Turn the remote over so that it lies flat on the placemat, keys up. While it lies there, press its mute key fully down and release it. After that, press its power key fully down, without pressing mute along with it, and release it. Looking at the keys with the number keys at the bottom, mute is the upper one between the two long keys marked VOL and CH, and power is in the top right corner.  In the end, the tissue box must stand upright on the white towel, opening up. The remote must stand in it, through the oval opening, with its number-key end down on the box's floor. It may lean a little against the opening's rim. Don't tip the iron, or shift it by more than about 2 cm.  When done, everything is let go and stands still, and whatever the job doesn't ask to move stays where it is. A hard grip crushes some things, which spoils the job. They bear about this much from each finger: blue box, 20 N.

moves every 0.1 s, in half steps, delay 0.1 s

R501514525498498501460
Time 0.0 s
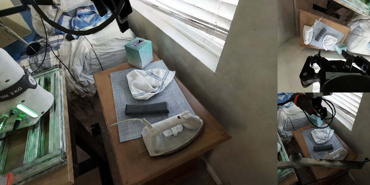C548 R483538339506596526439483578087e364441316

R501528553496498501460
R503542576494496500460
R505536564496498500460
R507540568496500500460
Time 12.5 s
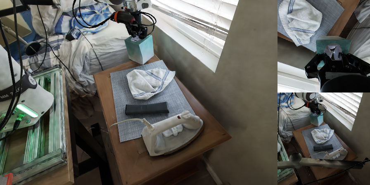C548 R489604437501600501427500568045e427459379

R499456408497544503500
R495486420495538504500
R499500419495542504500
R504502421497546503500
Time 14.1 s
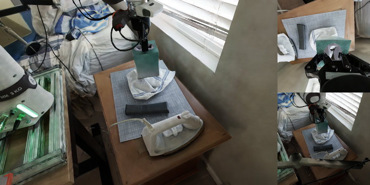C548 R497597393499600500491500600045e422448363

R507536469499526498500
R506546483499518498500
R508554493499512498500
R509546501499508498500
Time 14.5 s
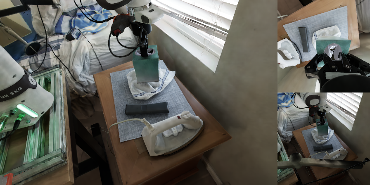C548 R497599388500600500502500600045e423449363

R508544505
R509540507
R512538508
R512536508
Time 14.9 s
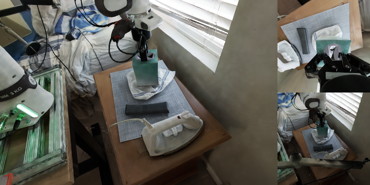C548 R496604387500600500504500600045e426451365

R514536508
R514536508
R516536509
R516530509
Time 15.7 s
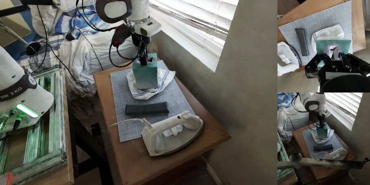C548 R496608387500600500505500600045e429453366

R517516511
R514516508
R510512505
R505508502
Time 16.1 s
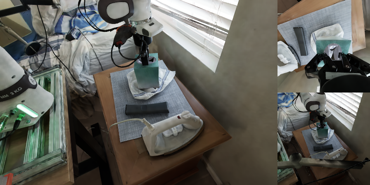C548 R497610388500600500505500600045e430454367

R503504501
hold
hold
hold
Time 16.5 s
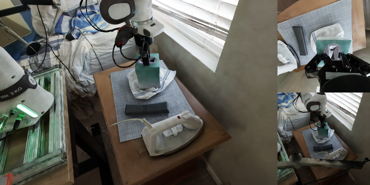C548 R498610388501600500505500600045e431455367

hold
R497502499499500503485
R497502499499500503485
R497500499499500503487
hold
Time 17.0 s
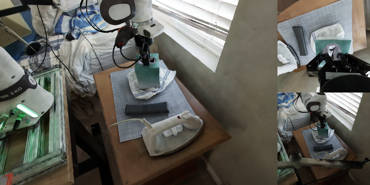C548 R498611388500600500504500600031e431455367

R499494503
R498494501
R496494501
R496494500
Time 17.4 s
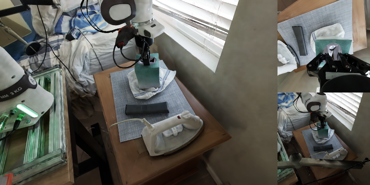C548 R498611388500600500504500600030e431456368

R497494499
R497494499
R497494499
R499494498
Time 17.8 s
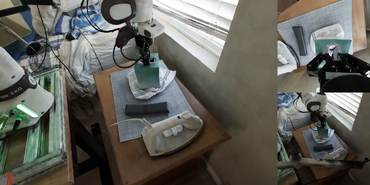C548 R498611388499600500504500600030e431456368

R499494498
R499494498
R499496498
R499498498
R497498497
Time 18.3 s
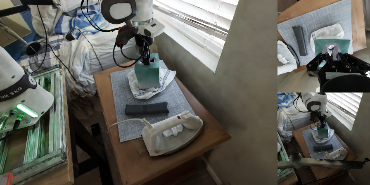C548 R498610388499600500505500600030e431455367

hold
hold
hold
hold
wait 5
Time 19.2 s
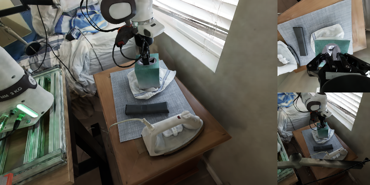C548 R498610388499600500504500600030e431455367

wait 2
R501460497
R499418496
R482410475
R464416456
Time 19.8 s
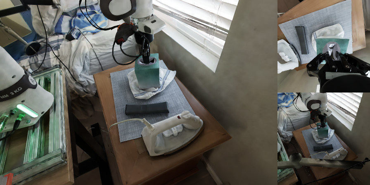C548 R499606387500600499504501600030e428453366

R459442454
R449470440
R447488435
R447496428
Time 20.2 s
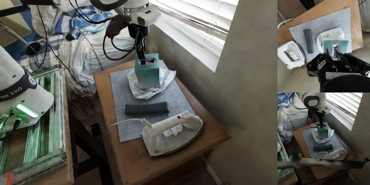C548 R493597380499600499505501600030e420445358

R451502422
R456504418502496495500
R459504421503496492500
R462512423503496492540
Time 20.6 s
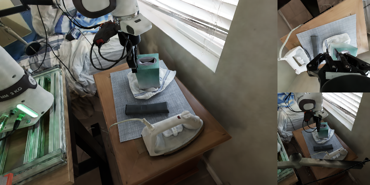C548 R484598368497600498506502600030e417443353

R462520424503496492540
R468524429503496490538
R471534430503496490528
R472544434503496490518
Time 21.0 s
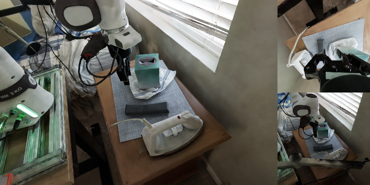C548 R477602357499600499505501600057e417442349

R475550435503496490508
R479564435500496489500
R482574436499496492500
R484578442497498493500
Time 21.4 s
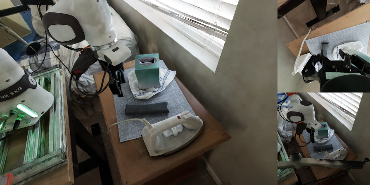C548 R471607348503600501504499600070e422444346

R493564460
R500562478
R509558495
R516556502
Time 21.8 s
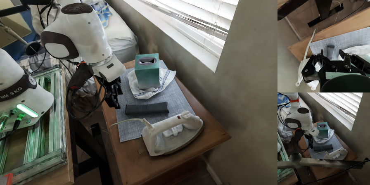C548 R467615341504600499504500600070e433449342

R520554503
R522550502
R522546500
R522542500
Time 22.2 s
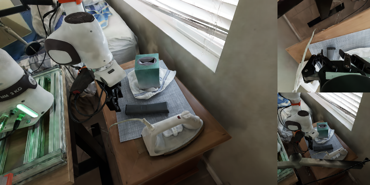C548 R466620342504600499504501600070e439454341

R520540501
R520540501
R520538501
R520532501
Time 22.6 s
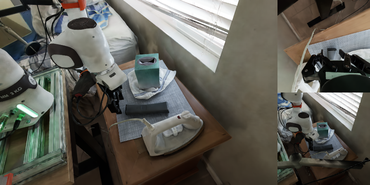C548 R466623341504600499504501600070e443457340

R520526503
R520520503
R520516503
R519516504
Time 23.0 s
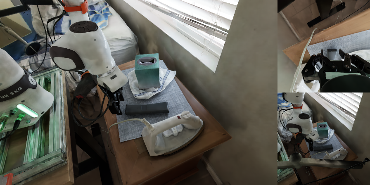C548 R466625341504600499504501600070e445459340

R518516502
R515516501
R510514498
R504508500
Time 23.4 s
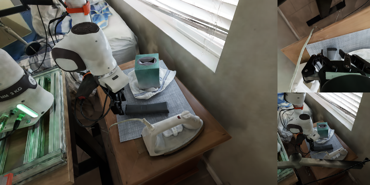C548 R468626342506600500503500600070e446460339

hold
hold
R498494501
R499494498
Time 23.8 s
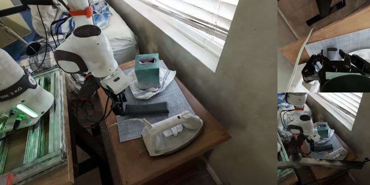C548 R469628342506600500503500600070e447462338

R499494498
R499494498
R499494498
R499494498
R499494498
R499494498
R499494498
R497496499
R496496500
R494498500
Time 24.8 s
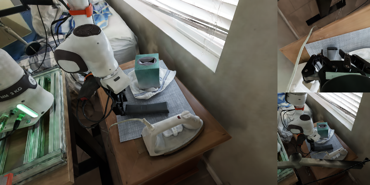C548 R469627342506600500503500600070e447461338

R494498500
R496500500
hold
hold
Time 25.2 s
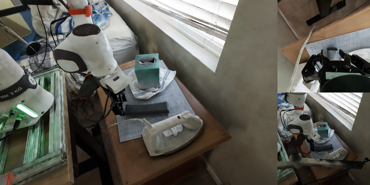C548 R469627342506600500503500600070e447461338

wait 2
R503516503
R505530507
R508540510
R507540508
R512544508
R515544505500500496500
R517544504
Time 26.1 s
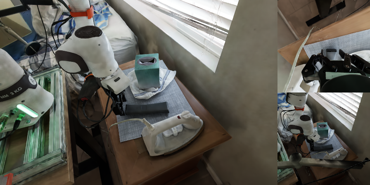C548 R468630343505600500502500600070e449464339

R515544505
R514544508
R516544509
R517540511
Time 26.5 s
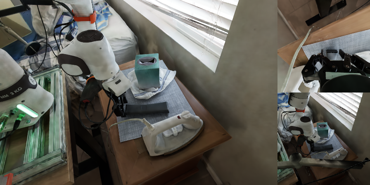C548 R469632343506600499503500600070e451466339

R514534509
R512530508
R511524506
R511522506
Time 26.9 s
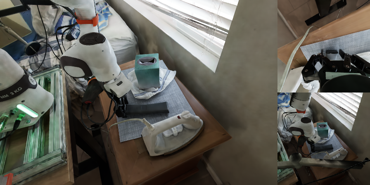C548 R469634343506600499503500600070e453469339

R511520506
R511520506
R508520505
R504516505
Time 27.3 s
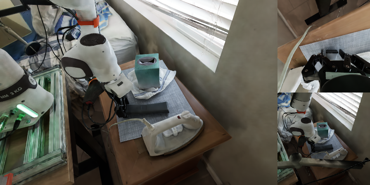C548 R470635344507600499502500600070e454470339

R503510503
R503504501
hold
R501494497
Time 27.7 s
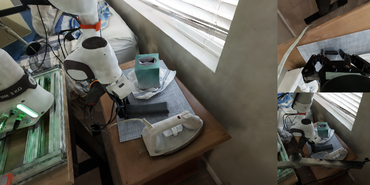C548 R471638344507600500501500600070e456473339

R499494498
R499494498
R497494499
R497494499
